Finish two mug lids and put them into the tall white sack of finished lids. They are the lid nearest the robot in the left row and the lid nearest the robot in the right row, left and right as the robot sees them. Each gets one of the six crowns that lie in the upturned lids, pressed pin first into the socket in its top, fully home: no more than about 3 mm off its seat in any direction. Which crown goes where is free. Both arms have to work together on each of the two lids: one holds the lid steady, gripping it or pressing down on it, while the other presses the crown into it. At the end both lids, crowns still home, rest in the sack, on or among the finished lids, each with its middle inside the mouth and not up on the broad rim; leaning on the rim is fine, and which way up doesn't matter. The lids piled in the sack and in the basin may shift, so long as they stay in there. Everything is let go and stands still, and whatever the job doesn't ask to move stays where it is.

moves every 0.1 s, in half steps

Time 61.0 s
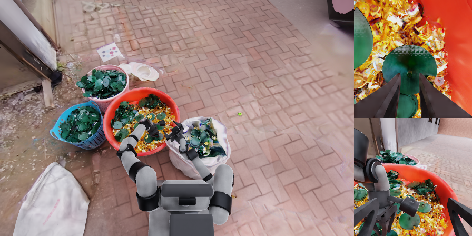C562 R482780387438505578577488562088e562784279 L460833390536592483535470411023e433736325

L504508501
L506510499
L505512495
L506510497
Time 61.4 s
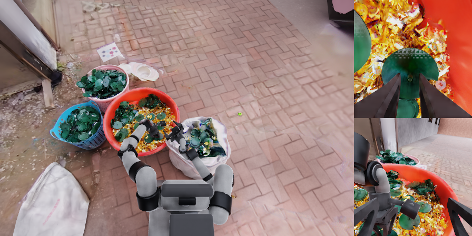C562 R482780387438505578577488562088e562784279 L461834390536592483535470411023e433737325

L504510497
L504506499
L504506497
L504504497500502498482
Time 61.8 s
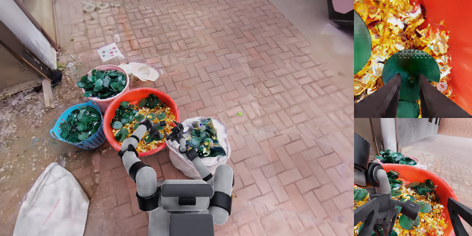C562 R482780387438505578577488562088e562784279 L461835390536592483534470411018e434737325

L503504495500502498482
L501506494500500500493
L497506496
L500506498
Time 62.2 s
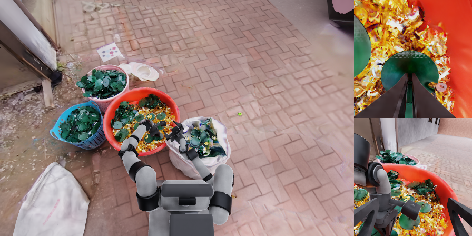C562 R482780387438505578577488562088e562784279 L462834390537591483533470411006e434737325

L499506496
L499506496500500502507
L502506498
L502506498
L497506496
L497506496
L498506498
L500506498
L497506496
L490486500
L482466503
L481438510498498498500
L483418517498496498500
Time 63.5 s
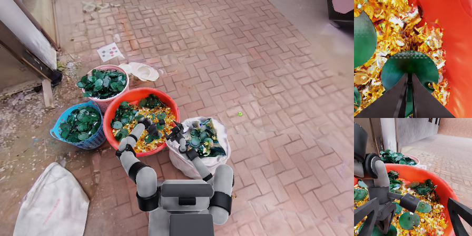C562 R482780387438505578577488562088e562784279 L459828391537592483535470411006e431734325

L506400519491490496500
L528392517484486491500
L540388521484484489500
L547386524486484488500
